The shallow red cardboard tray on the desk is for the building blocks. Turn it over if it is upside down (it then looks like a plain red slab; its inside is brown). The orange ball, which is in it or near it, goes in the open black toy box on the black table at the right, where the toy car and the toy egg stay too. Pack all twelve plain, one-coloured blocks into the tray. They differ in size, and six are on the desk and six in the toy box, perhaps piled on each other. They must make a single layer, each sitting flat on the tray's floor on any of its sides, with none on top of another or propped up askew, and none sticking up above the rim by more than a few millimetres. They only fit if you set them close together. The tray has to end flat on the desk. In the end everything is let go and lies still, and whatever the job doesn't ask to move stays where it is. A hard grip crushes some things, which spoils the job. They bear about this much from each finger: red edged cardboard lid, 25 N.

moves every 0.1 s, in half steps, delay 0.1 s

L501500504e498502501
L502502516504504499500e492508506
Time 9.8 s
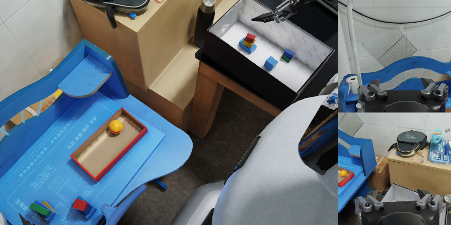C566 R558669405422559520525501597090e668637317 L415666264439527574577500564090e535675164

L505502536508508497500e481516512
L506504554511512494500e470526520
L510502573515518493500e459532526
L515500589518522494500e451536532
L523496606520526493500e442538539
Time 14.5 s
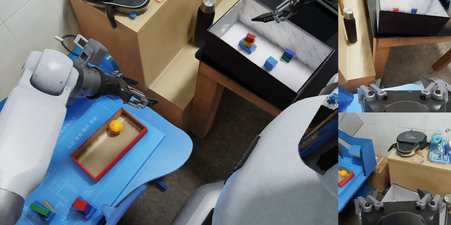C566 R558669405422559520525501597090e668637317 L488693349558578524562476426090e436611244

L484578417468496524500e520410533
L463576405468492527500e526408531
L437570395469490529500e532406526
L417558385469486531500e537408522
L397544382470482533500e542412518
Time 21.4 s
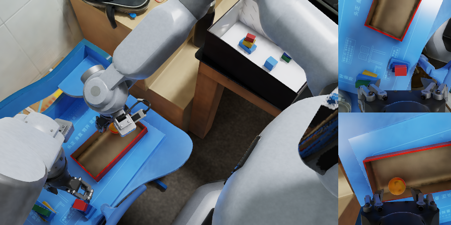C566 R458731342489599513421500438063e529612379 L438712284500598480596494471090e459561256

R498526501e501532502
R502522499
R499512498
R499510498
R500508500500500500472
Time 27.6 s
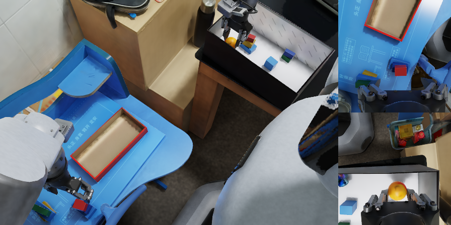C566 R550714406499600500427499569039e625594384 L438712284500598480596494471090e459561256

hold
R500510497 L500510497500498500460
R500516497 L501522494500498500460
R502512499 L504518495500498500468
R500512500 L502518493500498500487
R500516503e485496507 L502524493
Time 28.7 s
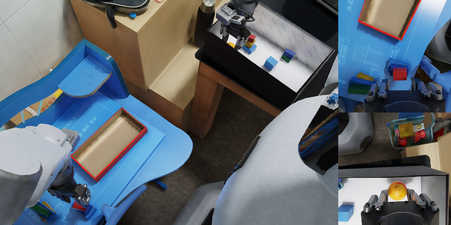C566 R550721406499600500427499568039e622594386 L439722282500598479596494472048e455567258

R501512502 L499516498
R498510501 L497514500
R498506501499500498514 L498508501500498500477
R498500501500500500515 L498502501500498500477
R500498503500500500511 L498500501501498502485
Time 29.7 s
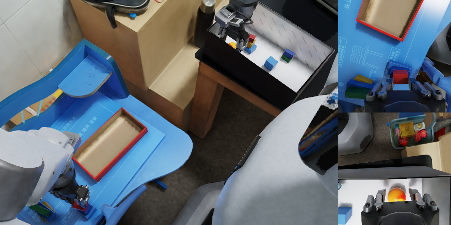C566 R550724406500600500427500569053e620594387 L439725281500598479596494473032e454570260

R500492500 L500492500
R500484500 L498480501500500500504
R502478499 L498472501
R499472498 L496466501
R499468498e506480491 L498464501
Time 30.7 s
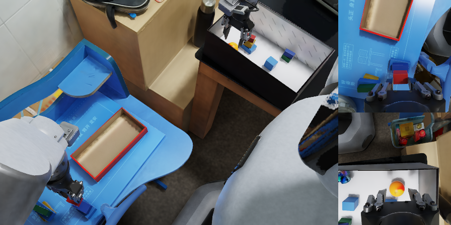C566 R552712407501600501426500567048e624588382 L438713284497598481590494458032e460560257

R536466518509486496500 L501462527502536499500e506482478
R543466520510486493500 L499462531502536499500e497488470
R547468522510486493500 L501464532503536498500
R544470522510484493500 L500466533504538499500
R542474518510486493500 L498468527503536498500e494492469
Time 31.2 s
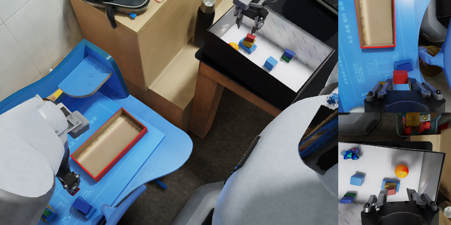C566 R562703412506599509418499557044e626579377 L437704290493598484571494430032e462556253

R529482511508488494500 L501478517502530499500e481502462
R519488505505490496500 L502486516503522498500
R508494501 L506492508500512497500
L500494503e494502489
Le494502489
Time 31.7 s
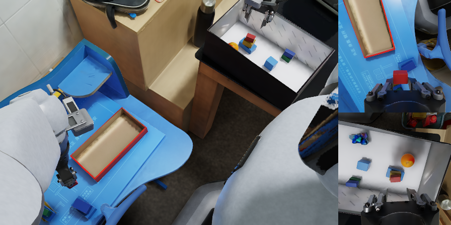C566 R567699414509599515414500550044e626572372 L437700293491599486555493417032e461555249

hold
hold
hold
L499502506501504502500e499502498
L495508514503512500500e493506500
L492514526504520499500e487514503
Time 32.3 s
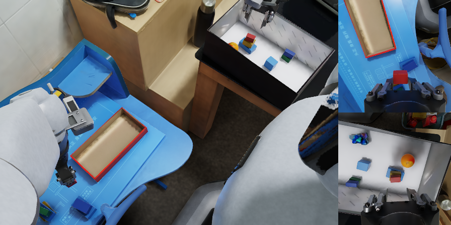C566 R567699414508599515413500550044e626572372 L437700294490599487553494415032e460556248

L489520539507530500500e481522502
L488524550508538501500e477528503
L490528556510544500500e474534505
L495532562509550498500e472538506
L498534560507552500500e469542506
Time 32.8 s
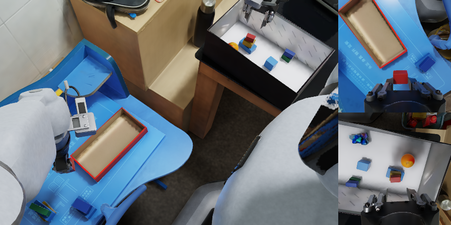C566 R567699414508599515413500550044e626572372 L434705306487599497521500402032e455562249

L502536559509554498500e469546506
L506536554506556498500e470548503
L507538545503554498500e470550503
L509538538502552496500e472550503
L508536527499548498500e476548501
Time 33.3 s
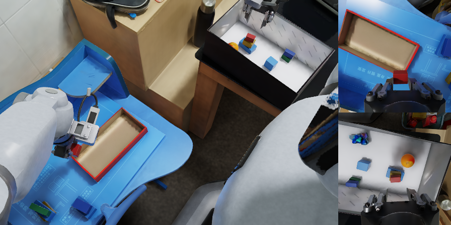C566 R567699414508599515413500550044e626572372 L434715319489599508469504405032e448574250

L505534519498544501500e477546500
L505532514497538500500e482540499
L502528506497532500500e483536498
L498522504497526500500e488530497
L500518500497518500500e490522497
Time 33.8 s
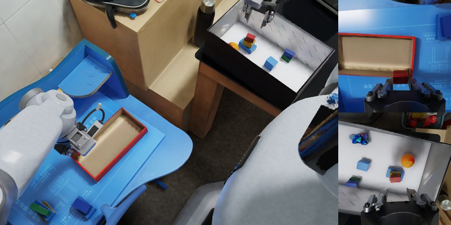C566 R567699414508599515413500550044e626572372 L435723322492599508436501423032e443584250

L498510501500510500500e496512498
Le499504498
hold
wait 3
R502512499 L501510502
R502524499 L502520503500498500500
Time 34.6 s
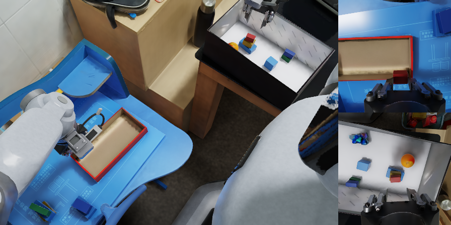C566 R567700415508599515413500550044e626572373 L435725322492599509432501427032e442587250

R504522495 L502518503
R503522498500498500500 L503514500
R502526499 L501514502
R505532494 L503518500
R504532495499498498500 L503518500
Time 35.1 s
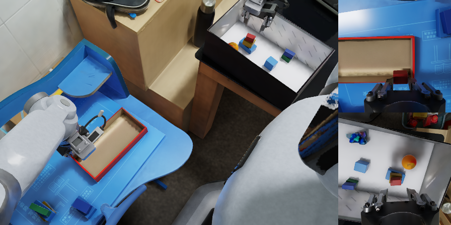C566 R568706414508598515413499549044e626575375 L435729322492599508432501426032e441589251

R502522499 L500514500
R500522500 L500518500e493522498
R500526503 L501524502e493528500
R502524499 L504524499
R501518502 L501516502
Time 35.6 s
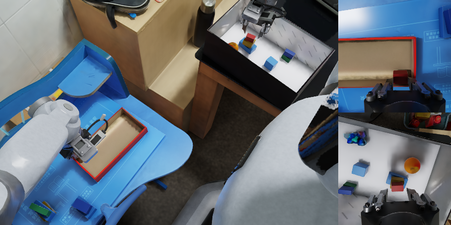C566 R568712413508599515412500548044e626580377 L435734322492599508432501427032e440593252

R500514503 L502512503
R500508503500500500477 L502508503500500500514
R500502503500500500477 L501504502500500500507
R500502503500502500485
R501502502500502500494
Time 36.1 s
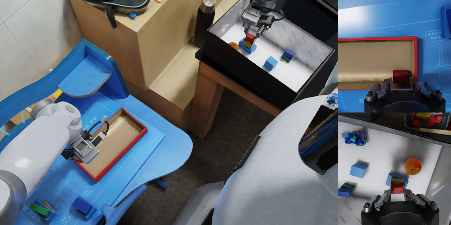C566 R568714414508599515412500547028e626581378 L435736322492599508432501426040e440595252

R501500502500500500494
R500500500500500500494
R500494500500500500504 L501492502
R500488500 L501484502
R500474500 L498466501
R500464497 L498454501
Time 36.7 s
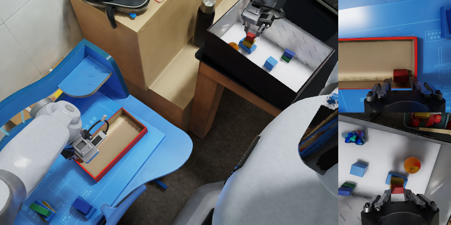C566 R568712414508599515412500548028e625580378 L435734322492599508432501426039e440594252

R494456499 L494442499500492500531
R488452497 L494438495498482501531
R467450493 L490434487500474503521
R449450489 L488434481500470503506e504466462
R432450487501496502500 L486436475498468501500e503468458
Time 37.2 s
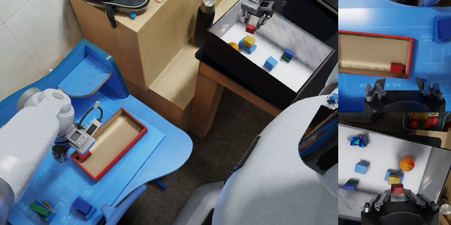C566 R564701413509599515412500548028e624574375 L433720319490599505444499417069e441585247

R422450484500494500500 L487436477500466500500
R419450484500490500500 L485436477501466502500
R419450486501488502500 L483436475500466503500
R426454486500488500500 L486440475498468501500
R433460488500488500500 L489444479498468501500
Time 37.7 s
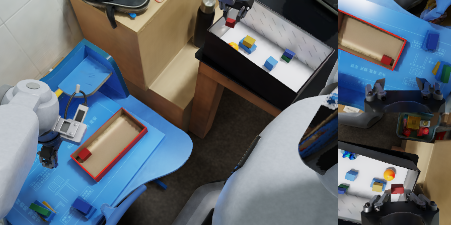C566 R545689408507599515409500542028e616571378 L429705312488599501473497404070e443578238

R451472492500490500500 L492460486498472501500
R468480494500492500500 L495474494500478500500
R486492498e484484495 L498486497500488500500
R496496501e489488496 L497492500
hold
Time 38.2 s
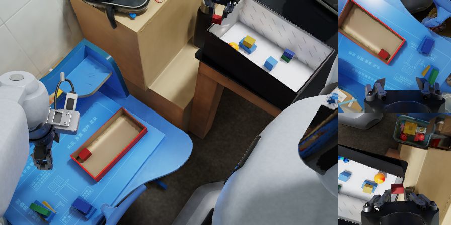C566 R536683407506599515407500536028e608567378 L427698309488599497492496400070e444574235

hold
hold
hold
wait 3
L500504497502498499500e500500500
L504514492500488497500e501500504
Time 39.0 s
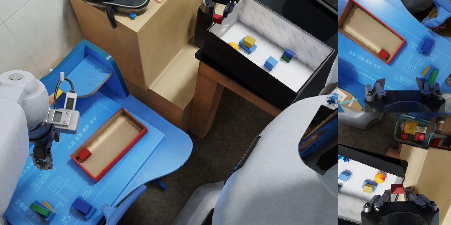C566 R536683407506599515407500536028e608566378 L427697310488599498492497400070e444574235

L505528481500474493500e501500512
L503540475497462490500e503500520
L492548466496452491500e504500525
L482552461495444494500e503500528
L472552451495438496500e505500526
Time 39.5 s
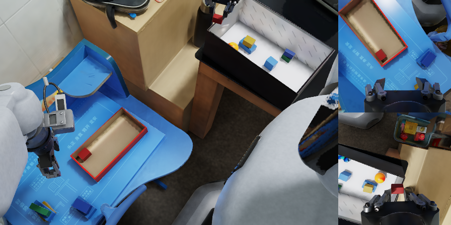C566 R536683407506599515407500536028e608566378 L428705305497600495525496403070e445573239

L462550444493436500500e506500528
L453544435489436506500e506500531
L448538432489438509500e506502531
L448530432487442510500e506502528
L451522432487448513500e505502524
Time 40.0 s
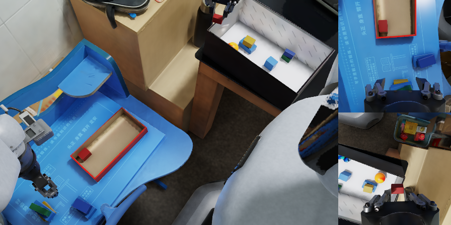C566 R536683407506599515407500536028e608566378 L419716291501599488575492435070e447573245

L456514443489458511500e506502521
L466510453490470507500e505502516
L475506471495484506500e503502510
L490504487498494504500e501500504
L499502496
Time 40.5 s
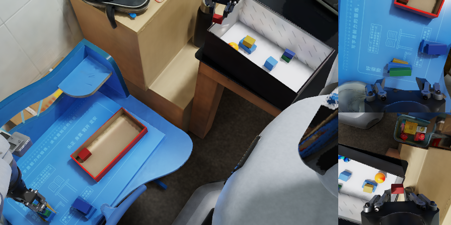C566 R536683407506599515407500536028e608566378 L410718280498598481592494460070e447574249

hold
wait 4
R495500504502496499500e491498502
R479500511506488495500e471492505
R455502520512478493500e442488509
R427508520514466492500e414488513
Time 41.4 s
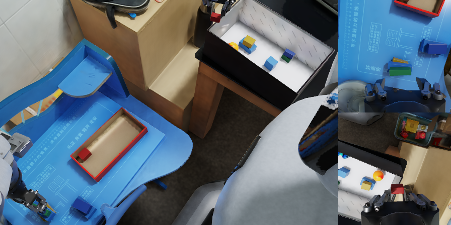C566 R533683409508598519405502530028e603566379 L410719279498598481592494460070e448573249

R399520509513454490500e388496515
R371538486510446490500e365510518
R350560451506438488500e349528517
R339582411500434490500e343550515
R338602370490434493500e345570508
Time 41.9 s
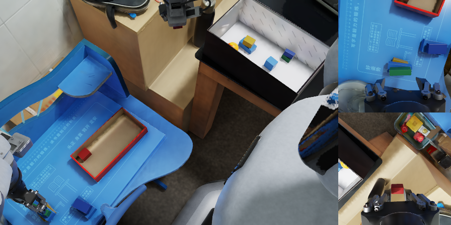C566 R502692404504595532402510484028e572568382 L410719279498598481592494460070e448573249

R351612335484436495500e354586501
R371612312480440497500e370596491
R398602304476448498500e391596485
R426582320477458500500e414588483
R449558358481470502500e441570485
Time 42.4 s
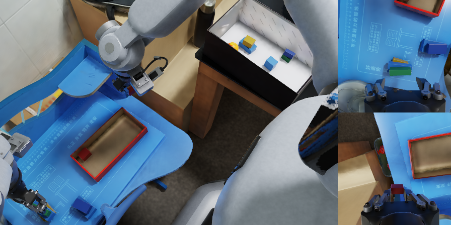C566 R470718361494599516425506434028e539588380 L410719279498598481592494460070e448573249

R474534409487482500500e464544490
R489514466494494499500e486518495
R495504494
hold
hold
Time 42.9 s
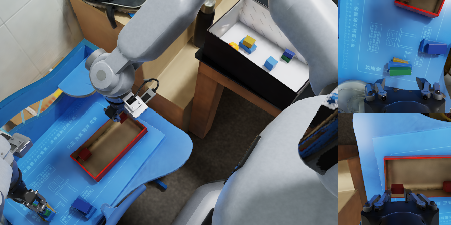C566 R465724345492599508433501426028e531596378 L410719279498598481592494460070e448573249

hold
R501512494
R501522494
R503528498
R503530500
R502524499e503534510
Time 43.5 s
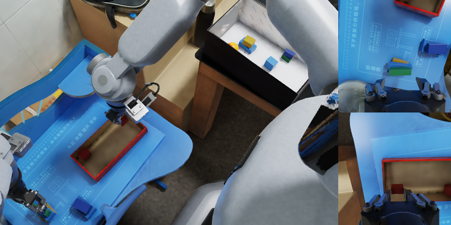C566 R465728344492599508433501426028e530599378 L410719279498598481592494460070e448573249

R502524499e504536512
R500528497
R500522500
R501516502
R501514502
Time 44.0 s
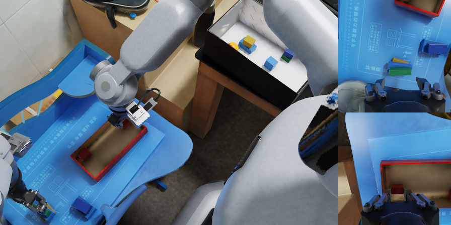C566 R465734344492599508433501426028e530605379 L410719279498598481592494460070e448573249

R501510502500500500514e505518506
R500504500500500500507e506516508
hold
hold
hold
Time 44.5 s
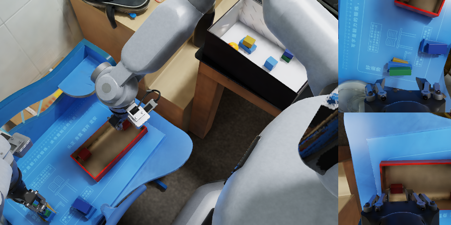C566 R465735344492599508433501426035e531607380 L410719279498598481592494460070e448573249

hold
R500488503
R498478501
R501450504
R506430505
R528426524501510502513
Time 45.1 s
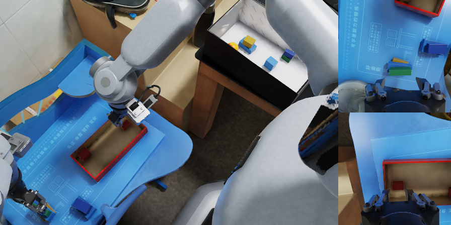C566 R466729345493599508432501426035e534604381 L410719279498598481592494460070e448573249

R554434534501518502513e570462535
R570440542501526502510e582468538
R573442540501532502500
R574444541501534502500
R574444544500536500500
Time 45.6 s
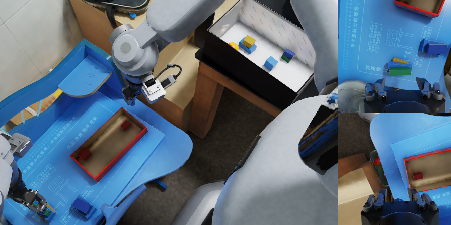C566 R480713356494599511417501444048e552594389 L410719279498598481592494460070e448573249

R575446546502536499500
R572446545503534500500
R576446543501534502500e591460504
R575444546501536502500e593458497
R575444549503536500500
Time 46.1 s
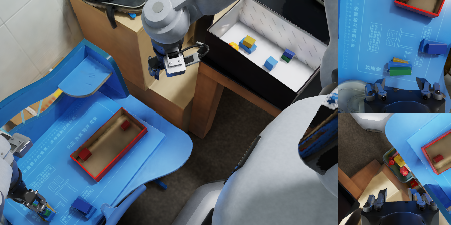C566 R500699368498599513403501474048e575587392 L410719279498598481592494460070e448573249

R574446547503536500500
R572446545501536502500
R572446545501536502500e591476478
R572446545501536502500e588472470
R573444550503536500500
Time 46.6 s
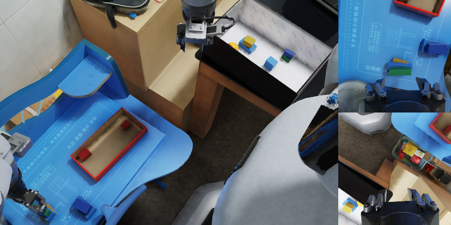C566 R519685381503599514400501508048e600583390 L410719279498598481592494460070e448573249

R568450543503536500500
R558454539504536502500
R538468526501530502500e539478475
R523480517501524502500e517466477
R513490513503514500500
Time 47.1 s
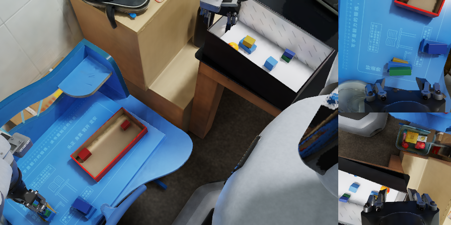C566 R533674390507599514407501537048e616582384 L410719279498598481592494460070e448573249

R504498505
hold
hold
hold
R501504504e500498500
R508520514500502500500e500496497
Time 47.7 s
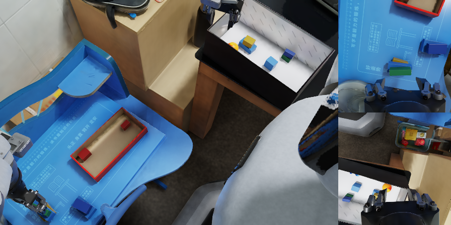C566 R534673392507599515409500541048e617580383 L410719279498598481592494460070e448573249

R519542525499504498500e502494496
R534560537499508498500e504490495
R547574545499510498500e506488491
R562582548499512498500e506488491
R575584549499514498500e507488490
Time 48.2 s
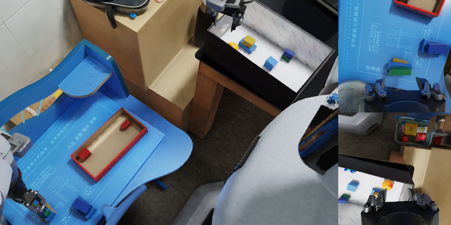C566 R539685399507599515411500545048e618579381 L410719279498598481592494460070e448573249

R584582547500516497500e507488490
R588576543500516497500e506490491
R588568536500514497500e506490491
R580554529502512499500e506490491
R565540519502510499500e507492492
